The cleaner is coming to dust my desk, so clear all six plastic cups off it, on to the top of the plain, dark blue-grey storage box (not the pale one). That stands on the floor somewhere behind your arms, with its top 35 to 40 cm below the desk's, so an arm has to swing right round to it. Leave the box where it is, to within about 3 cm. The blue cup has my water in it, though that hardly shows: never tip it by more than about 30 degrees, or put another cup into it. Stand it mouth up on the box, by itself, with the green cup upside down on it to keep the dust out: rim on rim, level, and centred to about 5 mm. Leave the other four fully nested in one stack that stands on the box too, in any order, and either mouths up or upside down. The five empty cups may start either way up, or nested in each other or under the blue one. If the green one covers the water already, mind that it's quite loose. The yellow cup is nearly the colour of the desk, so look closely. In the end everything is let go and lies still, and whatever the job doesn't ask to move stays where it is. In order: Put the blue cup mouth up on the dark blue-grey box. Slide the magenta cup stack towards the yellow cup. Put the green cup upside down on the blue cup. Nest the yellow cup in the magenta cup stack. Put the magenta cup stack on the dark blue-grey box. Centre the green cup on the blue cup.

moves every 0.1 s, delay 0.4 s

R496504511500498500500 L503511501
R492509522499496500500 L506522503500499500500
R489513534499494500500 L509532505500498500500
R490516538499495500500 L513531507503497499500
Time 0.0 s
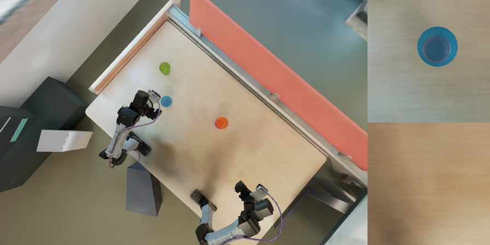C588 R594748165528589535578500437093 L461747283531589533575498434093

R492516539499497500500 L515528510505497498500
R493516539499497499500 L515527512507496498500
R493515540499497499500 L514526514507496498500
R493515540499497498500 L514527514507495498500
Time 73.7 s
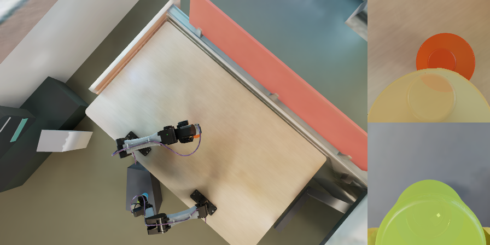C588 R414885099453588491476497597060 L512763246542590509523499403070

L500498494
L499498496
L499498496
L499498496
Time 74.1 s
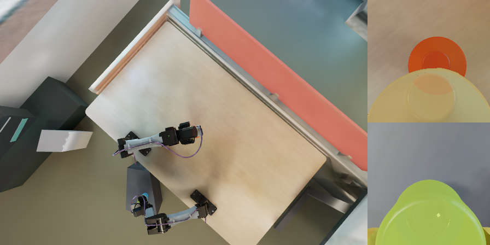C588 R414885099453588491476497597060 L513763244542590508520499402070

L499498496
L499499496
L499500497
hold
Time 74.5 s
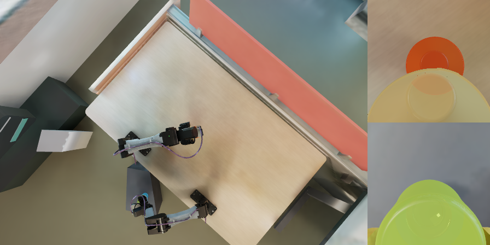C588 R414885099453588491476497597060 L514763243542590507520499402070

hold
hold
hold
L512503502
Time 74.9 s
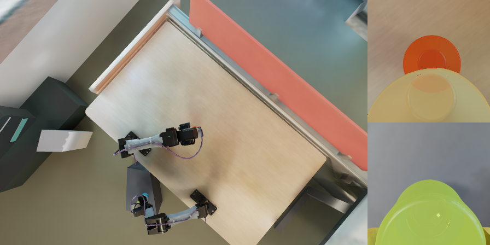C588 R414885099453588491476497597060 L513763242541591507519498402070

L522507503
L527517504
L525525504
L519529504501499497500
L515532503501499495500
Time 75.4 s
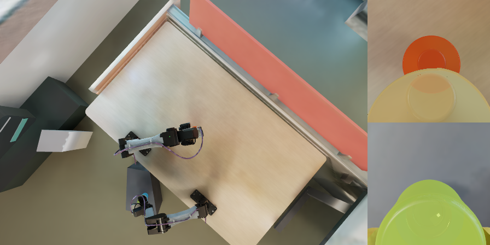C588 R414885099453588491476497597060 L515763242541591506519498402070

L510527503501499496500
L510521503501499495500
L511516503502499494500
L509518503501499495500
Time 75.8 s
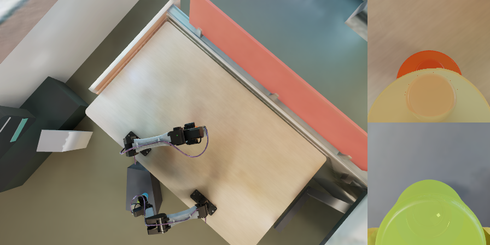C588 R414885099453588491476497597060 L520771243538592506518498402070

L506517503501499495500
L506513503501499495500
L506511503501498495500
L505509503501498496500
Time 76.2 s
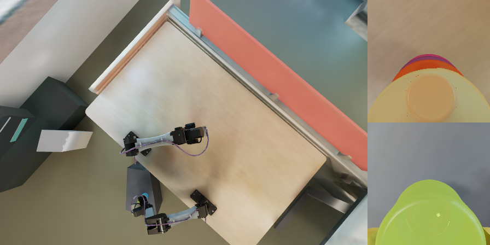C588 R414885099453588492476497597060 L521778243538592505518498402070

L505509503501499496500
L503510502501499497500
L503511502501499497500
L502508502501499497500
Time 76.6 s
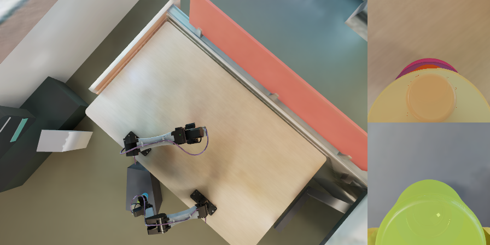C588 R414885099453588492476497597060 L521783243538592506518498402070

L502506502501498497500
L502504502501498497500
L502503502501499497500
L502503502501499497500
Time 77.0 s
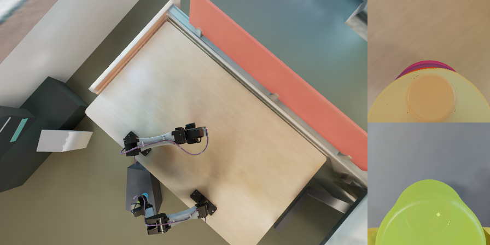C588 R414885099453588492476497597060 L522785243539592506518498402070

L502502502501499497500
L502500502
L501500502
hold
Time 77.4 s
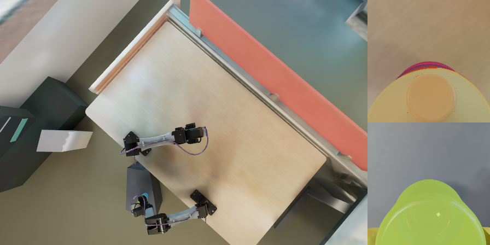C588 R414885099453588492476497597060 L522786243539592506518498402070

hold
hold
hold
R499500500500500500524 L499500500500499501524
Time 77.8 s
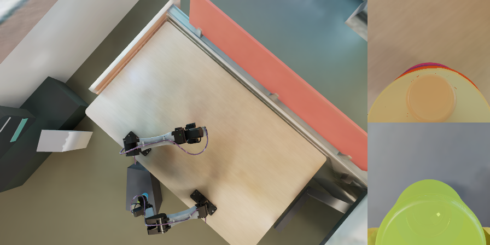C588 R414885099453588492476497597060 L522786243541591506518498402070

R499500500500500500524 L499500500500499501524
R497499500499500501515 L498500500500500501513
R489494498499500505500
R487493497498500506500
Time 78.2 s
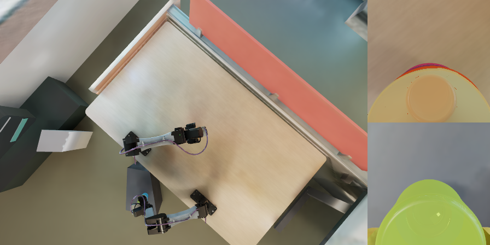C588 R415885100454588492476497597065 L523786243542590506518498402075

R487493497499499505500
R487494498499500505500 L499485500
R488494498499500505500 L499470500
R489494498499500505500 L499466500
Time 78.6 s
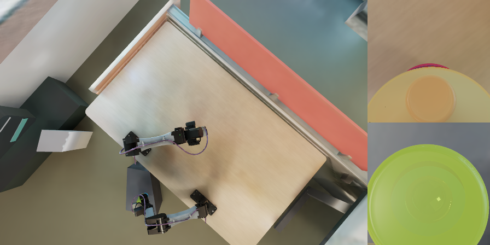C588 R418887100459591493476497597083 L523786243542590506519498402092

R491487498499500503500 L495467499499500506500
R494480498 L485478497498500514500
R496473499 L480490496496501520500
R497465499 L477506496496501524500
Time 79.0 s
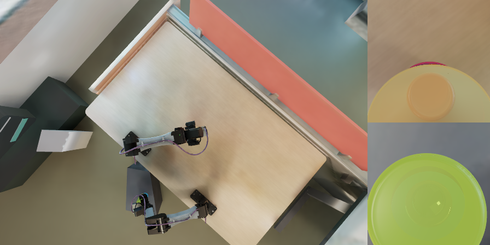C588 R416886100456590492476497597083 L523782243543590506519498402092

R500463500 L477516496496501521500
R504467500 L481514496497501516500
R518474499501504498500 L487507497498501509500
R530479496501508499500 L493503499499501506500
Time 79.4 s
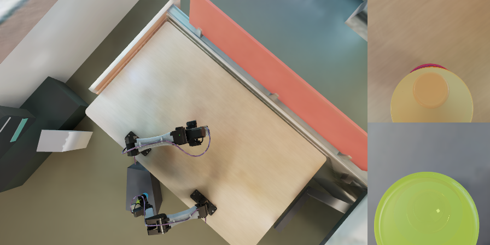C588 R414882099454588492476497597083 L523772243539592506519498402092

R541484493501513502500 L496502499499501504500
R538483488501517508500 L497502499499501504500
R534479487501520512500 L498502500500501503500
R528476490501523515500 L498502500
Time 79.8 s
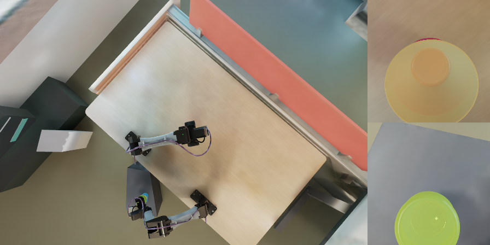C588 R414872099451587491477497597083 L519775242527596503519498402092

R524473493501525517500 L499502500
R523472495500526518500
R514477500500521514500
R513479502500520513500
